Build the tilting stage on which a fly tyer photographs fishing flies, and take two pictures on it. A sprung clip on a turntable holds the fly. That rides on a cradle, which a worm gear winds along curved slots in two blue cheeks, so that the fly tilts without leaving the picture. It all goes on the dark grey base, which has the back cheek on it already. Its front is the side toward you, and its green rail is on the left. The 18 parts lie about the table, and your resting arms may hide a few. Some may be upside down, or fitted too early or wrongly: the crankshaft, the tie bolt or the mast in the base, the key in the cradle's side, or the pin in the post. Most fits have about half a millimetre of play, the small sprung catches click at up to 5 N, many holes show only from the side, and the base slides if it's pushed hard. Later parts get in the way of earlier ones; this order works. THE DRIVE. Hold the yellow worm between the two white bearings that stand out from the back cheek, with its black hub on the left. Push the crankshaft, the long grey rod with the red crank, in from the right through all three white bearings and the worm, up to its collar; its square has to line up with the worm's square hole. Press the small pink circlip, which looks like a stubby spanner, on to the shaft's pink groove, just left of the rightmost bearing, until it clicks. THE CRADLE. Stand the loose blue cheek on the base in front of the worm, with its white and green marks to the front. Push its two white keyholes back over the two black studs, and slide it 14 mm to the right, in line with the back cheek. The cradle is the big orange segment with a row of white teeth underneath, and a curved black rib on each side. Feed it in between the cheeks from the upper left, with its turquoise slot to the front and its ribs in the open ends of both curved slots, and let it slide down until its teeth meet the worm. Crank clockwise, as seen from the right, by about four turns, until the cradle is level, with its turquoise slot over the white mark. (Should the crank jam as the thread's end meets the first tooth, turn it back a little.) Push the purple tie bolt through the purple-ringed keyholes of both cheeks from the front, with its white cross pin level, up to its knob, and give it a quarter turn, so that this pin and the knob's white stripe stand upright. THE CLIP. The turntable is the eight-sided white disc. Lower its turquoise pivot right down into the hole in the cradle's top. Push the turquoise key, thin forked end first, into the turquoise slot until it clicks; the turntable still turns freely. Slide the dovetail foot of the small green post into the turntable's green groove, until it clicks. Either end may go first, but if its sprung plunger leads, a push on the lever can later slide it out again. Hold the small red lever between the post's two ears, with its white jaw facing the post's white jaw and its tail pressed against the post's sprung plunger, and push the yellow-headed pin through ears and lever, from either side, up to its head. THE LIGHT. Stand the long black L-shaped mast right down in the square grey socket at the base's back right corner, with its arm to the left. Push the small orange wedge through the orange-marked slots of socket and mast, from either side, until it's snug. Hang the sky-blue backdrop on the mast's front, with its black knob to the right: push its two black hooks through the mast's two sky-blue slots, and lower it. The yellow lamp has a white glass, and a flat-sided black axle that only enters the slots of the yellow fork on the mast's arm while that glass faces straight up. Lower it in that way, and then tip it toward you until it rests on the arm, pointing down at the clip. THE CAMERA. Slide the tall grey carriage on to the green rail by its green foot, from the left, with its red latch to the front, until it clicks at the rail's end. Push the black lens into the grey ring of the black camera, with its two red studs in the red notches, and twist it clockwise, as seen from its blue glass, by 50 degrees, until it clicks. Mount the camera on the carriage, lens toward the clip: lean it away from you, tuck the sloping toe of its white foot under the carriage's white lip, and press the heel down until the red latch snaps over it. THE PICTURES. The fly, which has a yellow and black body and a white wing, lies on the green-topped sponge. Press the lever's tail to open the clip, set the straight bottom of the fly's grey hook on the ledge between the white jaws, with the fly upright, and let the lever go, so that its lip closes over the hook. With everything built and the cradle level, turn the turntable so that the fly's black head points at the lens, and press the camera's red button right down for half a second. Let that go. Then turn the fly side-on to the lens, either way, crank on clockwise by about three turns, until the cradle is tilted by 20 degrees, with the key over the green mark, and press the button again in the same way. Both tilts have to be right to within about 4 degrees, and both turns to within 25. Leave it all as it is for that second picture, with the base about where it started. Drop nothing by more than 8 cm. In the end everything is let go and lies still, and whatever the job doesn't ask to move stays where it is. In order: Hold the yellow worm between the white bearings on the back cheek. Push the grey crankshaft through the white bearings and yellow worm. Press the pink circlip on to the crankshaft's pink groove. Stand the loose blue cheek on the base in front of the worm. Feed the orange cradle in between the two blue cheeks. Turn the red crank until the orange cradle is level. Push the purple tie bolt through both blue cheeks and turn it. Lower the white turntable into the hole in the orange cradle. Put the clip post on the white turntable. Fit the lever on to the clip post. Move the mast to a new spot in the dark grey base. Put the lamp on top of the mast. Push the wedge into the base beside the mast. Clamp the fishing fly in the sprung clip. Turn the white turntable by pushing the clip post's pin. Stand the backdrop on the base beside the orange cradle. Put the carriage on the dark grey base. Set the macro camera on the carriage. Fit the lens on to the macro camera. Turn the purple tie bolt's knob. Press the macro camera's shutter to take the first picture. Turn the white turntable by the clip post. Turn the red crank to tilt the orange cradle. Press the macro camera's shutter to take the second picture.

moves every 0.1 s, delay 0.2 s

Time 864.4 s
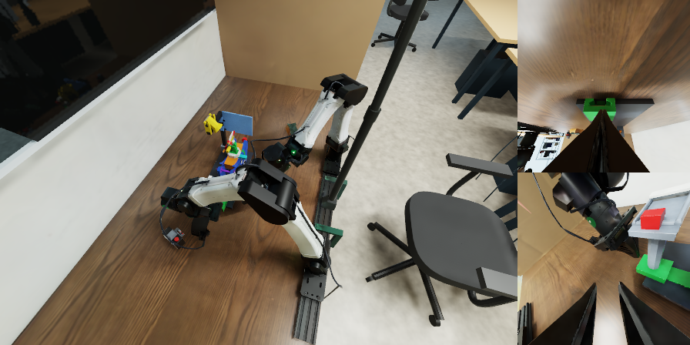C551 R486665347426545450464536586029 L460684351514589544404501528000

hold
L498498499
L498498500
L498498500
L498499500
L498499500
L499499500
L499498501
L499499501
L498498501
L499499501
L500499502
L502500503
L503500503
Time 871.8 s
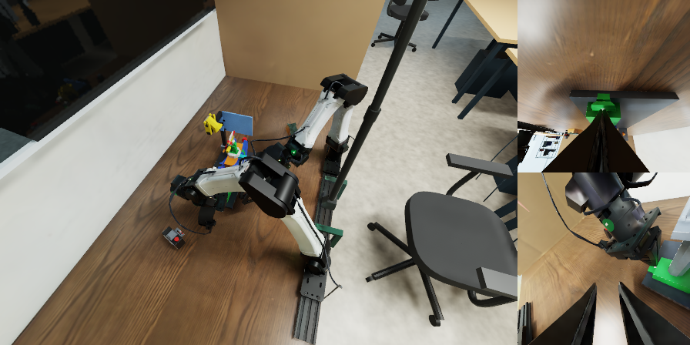C551 R488667349427549452466535587029 L464685361515589544404503528000

R516493539504514495500 L492482487
R515495540504516494500 L490476483501500504500
R516498543504517493500 L489470481502500504500
R515499540503516494500 L489471481502500504500
R515498541503517494505 L487475483503504508500
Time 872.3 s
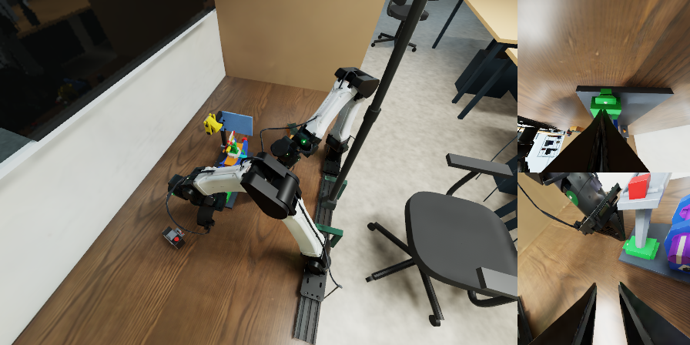C551 R498669363429562467482530594029 L464680358517589543404504529000

R516499544503518493505 L488480484503508511500
R513499540503517494500 L490484485503509511500
R512498541502517494500 L489486484503511512500
R515500544502518492500 L488489483503512514500
R513499539501517494500 L490491484502511512500
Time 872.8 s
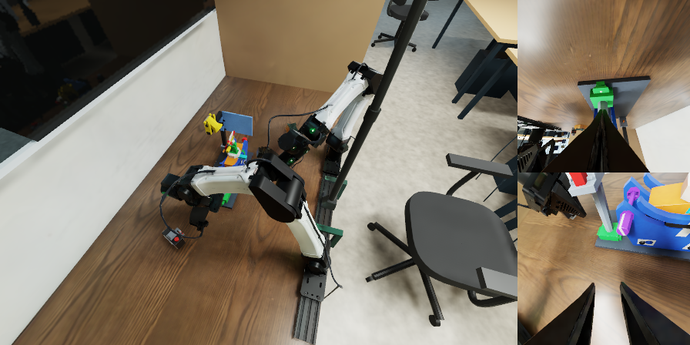C551 R506670376433572482500525597033 L461673355510589545407492537000

R514498538501517494508 L490494484502512513514
R517501542501517491508 L491498483501513514509
R514500539501516493500 L492500482501512512505
R513497537499516494500 L494502481500512512505
R517498538499516492500 L493503480500513513507
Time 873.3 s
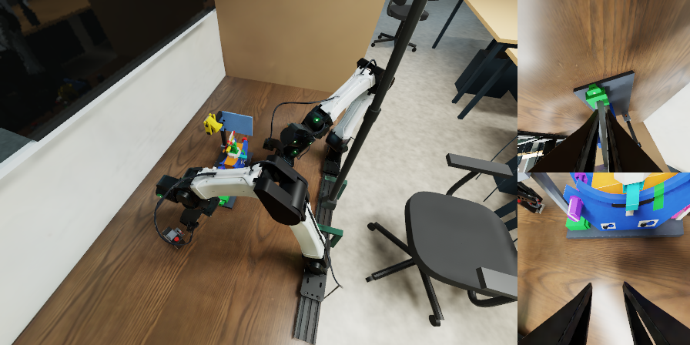C551 R514671391443582496521519596041 L457670351502588547416476549009

R515498535499515493500 L495503481500512512500
R514496533497515494508 L494503481499512512508
R516497534497515493508 L494503481499512513508
R515496532496513493500 L494503481499511512500
R515495531495513494500 L495503479499511513507
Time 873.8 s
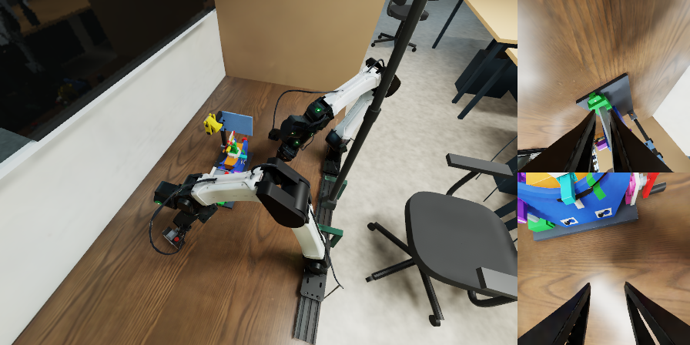C551 R522673406456589508542513590048 L453671348495587548430463561022

R517495532495513493500 L494503479498512513507
R516494530496511494500 L496503480498512512500
R515493530495510494508 L495503480498512513508
R515493532495509494508 L496503479497512514508
R515493531495508494500 L496502479497511513500
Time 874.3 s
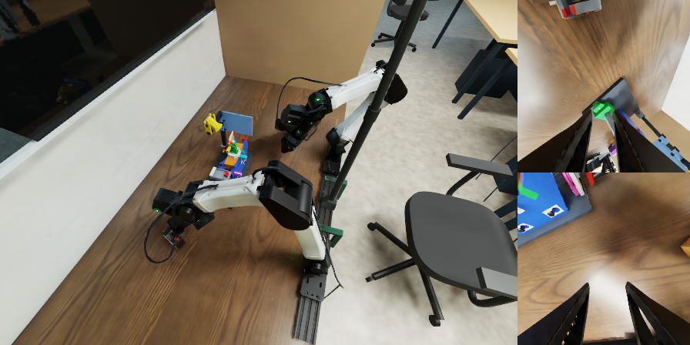C551 R531674420471595511561509579052 L451672344488586549446453570032

R515493531495507495500 L496502479497512513507
R516493532494507495500 L496502479496512513507
R516494531494507495500 L497503479496511512500
R516495531494506494508 L497502479496511513508
R517496532493506494508 L496501478495512514507
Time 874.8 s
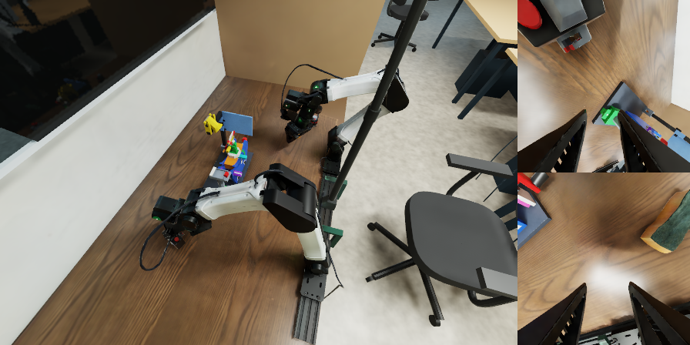C551 R540673436484598509576506565055 L448672339480585549465447577041

R516496533493506494500 L497501478495511513500
R517496533493506495500 L498501478495512513507
R518497534493506495500 L498501477495512513507
R518497533493506495500 L498501478495511513500
R518497534492506495500 L498500478494511513508
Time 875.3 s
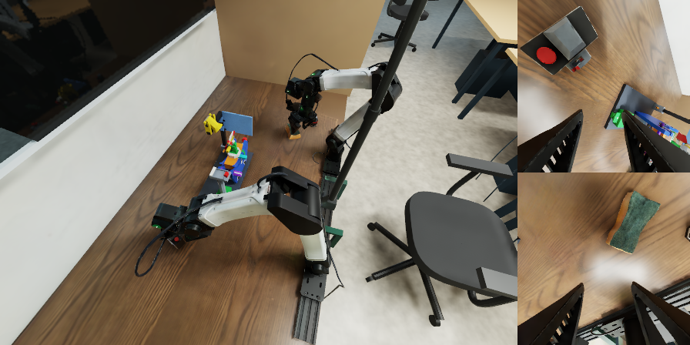C551 R548673450496600501586503551063 L446672334473583548485447583054

R519497536492507496500 L499500479494512513508
R518498534493507496500 L499500479494511513500
R519498534492508496500 L499500478493511514500
R520498535491509496500 L500500478493512514500
R519499533492509497500 L500499479493511512500
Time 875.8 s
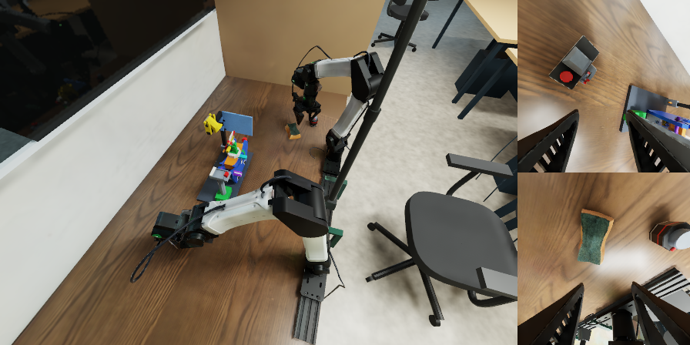C551 R557674464504599488592501538063 L444671328465581547505451587062

R520500533491509497500 L500499479493511513500
R522500534490511496500 L499499479492512514500
R519501531492509497500 L501500481493511512500
R520503530491511497500 L500500480492512513500
R522503531488513497500 L500499479490513515500
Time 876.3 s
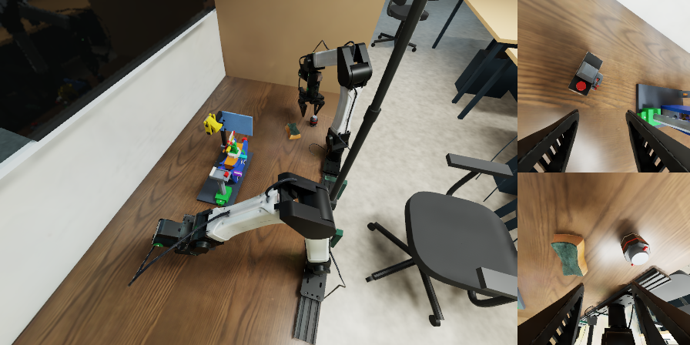C551 R564674478506596474598500522063 L443670323457578546524461589062

R522508531487516497500 L499500478489514517500
R520511526486517498500 L499500479488515517500
R514513514487516498500 L499504482487515517500
R509514508489516499500 L498507485486515517500
R503514499492512500500 L499509491487513514500
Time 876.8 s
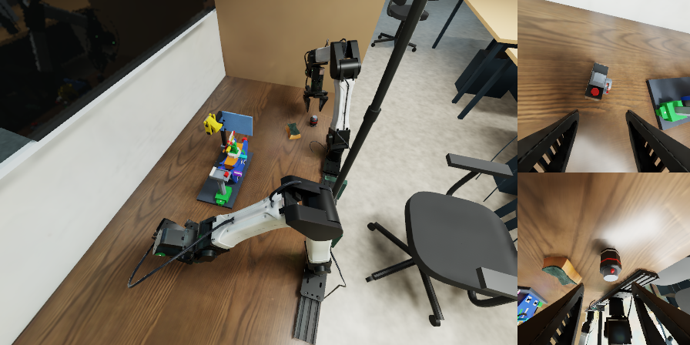C551 R572678489504590456600498504063 L441669318448573543545480587062

R501513496495509501500 L499511493489510510500
R500512494497506501500 L500511494491507508500
R501511493497504501500 L501511494493505504500
R501507493497504500500 L502513495495503501500
R501504495497503500500 L500514496496501500500
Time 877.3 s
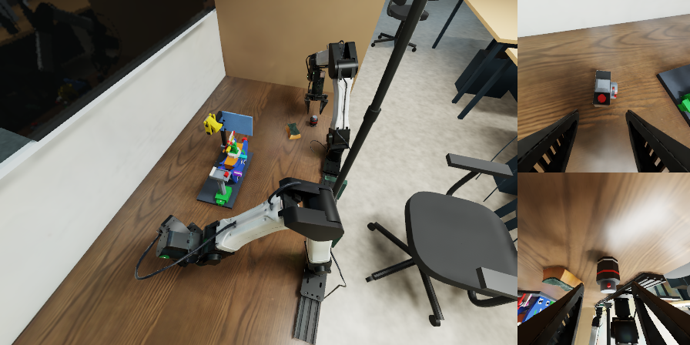C551 R572682488500587451600498497063 L439670317441569542557498582062

R502503496497503500500 L499516498
R502503496497503500500 L500520499498501498500
R502503496497503500500 L500523500498501496500
R502503496497503500500 L502524499498500495500
R501503496 L503521498498500496500
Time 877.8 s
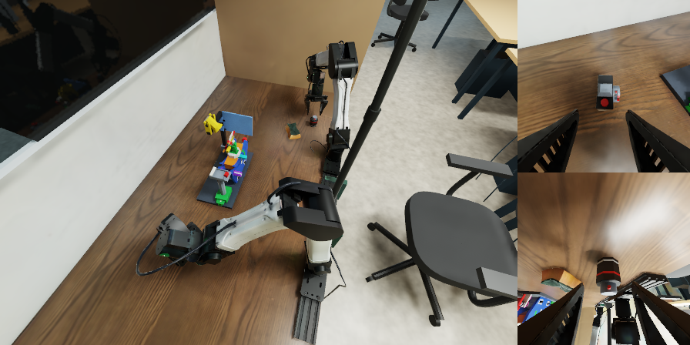C551 R572682488500587451600498496063 L437669317439567542558503581062

R501502497 L502517497499500497500
L503517496499500496500
L504518496499500496500
L504518496499500496500
L504515496499500496500
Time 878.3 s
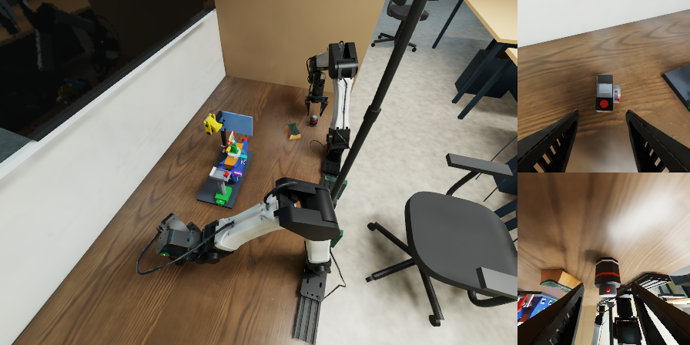C551 R573683487499586449600498494063 L436671318439568541558503581062

L503509497
L502504498
L502503499
L501502499
L501502499
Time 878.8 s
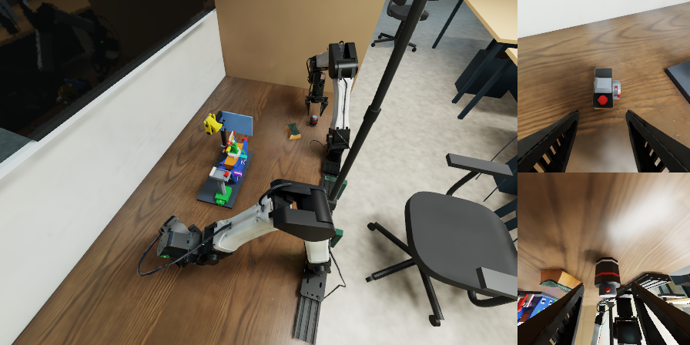C551 R573683487499586449600498494063 L437674318441570541559502581062

hold
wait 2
R500504498 L498505501
R501509495499501500500 L495510502
R500513494500501500505 L492512504500501500500
R499515495501500501505 L490511506
